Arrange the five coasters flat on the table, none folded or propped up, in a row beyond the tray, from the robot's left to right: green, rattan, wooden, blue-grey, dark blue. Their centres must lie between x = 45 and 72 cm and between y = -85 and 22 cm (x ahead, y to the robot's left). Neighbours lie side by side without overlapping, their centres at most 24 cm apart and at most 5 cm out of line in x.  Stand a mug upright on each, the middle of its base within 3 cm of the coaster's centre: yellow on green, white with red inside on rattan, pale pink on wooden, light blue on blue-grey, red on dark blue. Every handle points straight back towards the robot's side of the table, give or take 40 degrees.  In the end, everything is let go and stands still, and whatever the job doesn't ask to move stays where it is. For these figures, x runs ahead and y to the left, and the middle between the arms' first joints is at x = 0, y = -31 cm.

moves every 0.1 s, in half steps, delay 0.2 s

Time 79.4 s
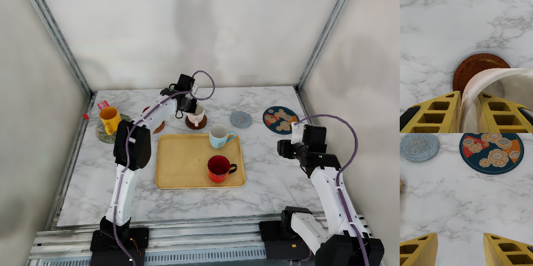C557 R587688360501573569600499500038 L493700422518582554595499470011

L510514508500506502490
L510516506500506502490
L506520504498506502490
L504516502
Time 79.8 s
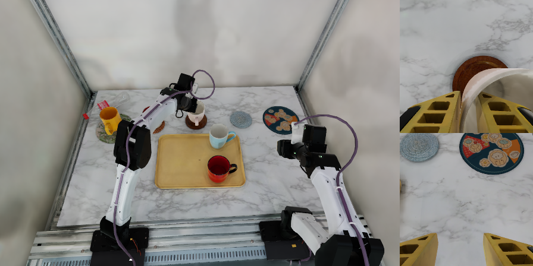C557 R587688360501573569600499500038 L494700423518582555595499469011

L504506502
L504496502
L502490502
L500492502
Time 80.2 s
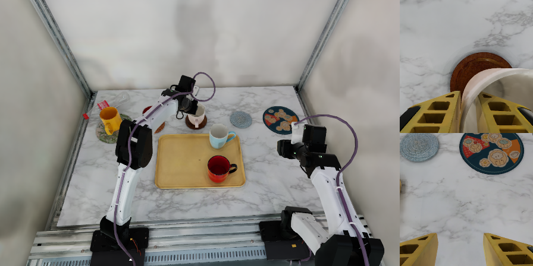C557 R587688360501573569600499500038 L494703422519583553594500467011

L500496502
L500496500
L500496500
L500496500
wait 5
R481498511496488500500 L500500506
R463496522492476500500 L501502512
R432492541488458499500 L503508518
R410486552486444499500 L503520522
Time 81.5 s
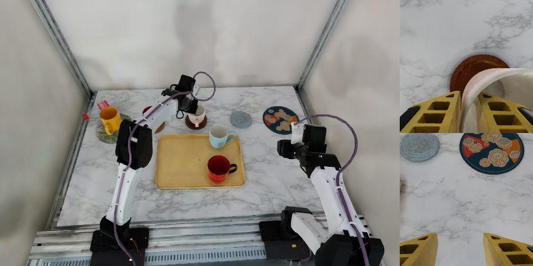C557 R586688361500573568600498503038 L494702423519582554594499467011

R395486555482436497500 L499542512
R394488551482432497500 L496556504494500504490
R392486547482430495500 L494552500494500504490
R394494543480430493500 L492546500496500504490
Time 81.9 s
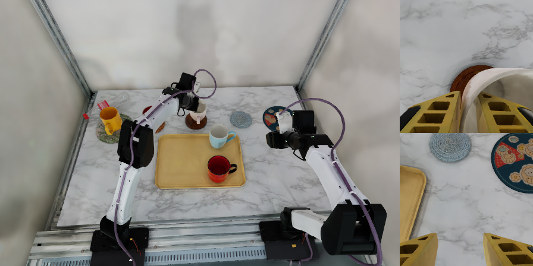C557 R575686370485578560596498527038 L496701426520581556594499467011

R392498537478430491500 L490560492490500506490
R394500535478430491500 L485572483484500509490
R396502531478430489500 L487568483484500507526
R399504527479428487500 L487566483484500507526
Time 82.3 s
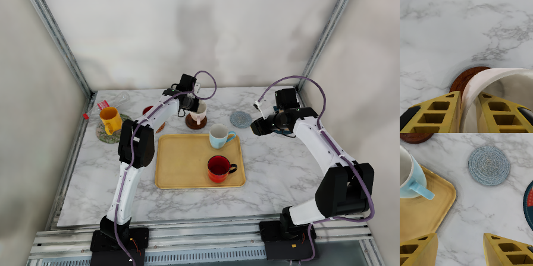C557 R557683383470584546579496561038 L496703426520580556594499467011

R399510523477430485500 L487542483488500507520
R401516520477430485500 L483526481488500507500
R409530510477440485500 L483490479492498506500
R422540500477448485500 L483454479496498504500
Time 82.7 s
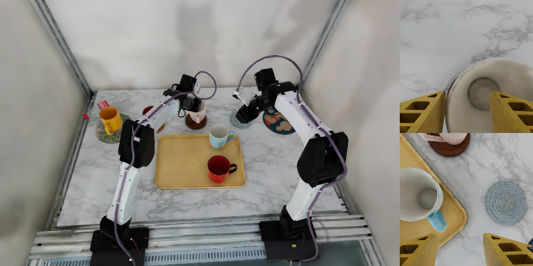C557 R541680395463587532555493583038 L497703427521580557594499467036

R440548489476462489500 L471422469500498504500
R452550488478472491500 L460398456504496502500
R469548483478484493500 L428416419502490504500
R477542483482490495500 L397456389496486506500
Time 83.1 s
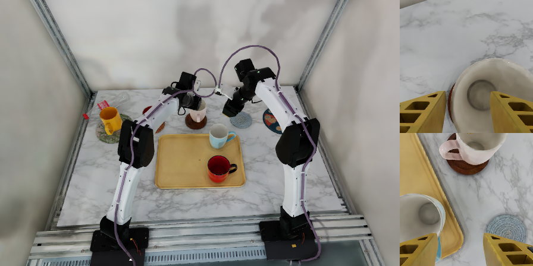C557 R530683400463590522536492593038 L497694427523576560594498467036

R487534479484492497500 L375502376492480508500
R491528480486494497500 L371520388494476508500
R495526482486496497500 L373524394496474506500
R495526482486496499500 L377518394498474506500
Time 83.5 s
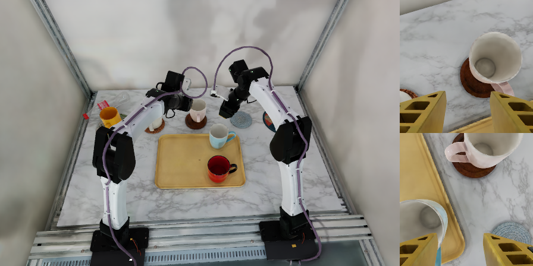C557 R528686400464591519533494594038 L483684409521576562595498470036

R495526482486496499500 L375512392498474504500
R495526482486496499500 L375510390498474504500
R493524484486496499500 L375514386496472506500
R493516488490498500500 L377522382494474506500
